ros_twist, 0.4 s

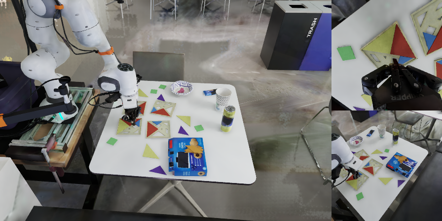R 399 -62 28, 1 -1 -100, 53 85 0, 0. Camera 650 -979 920, -6 76 -65, 100 8 0

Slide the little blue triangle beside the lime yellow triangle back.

twist: {linear: {x: 0.000, y: 0.001, z: -0.003}, angular: {x: 0.00, y: 0.01, z: 0.04}}
gripper: {position: 0.000}
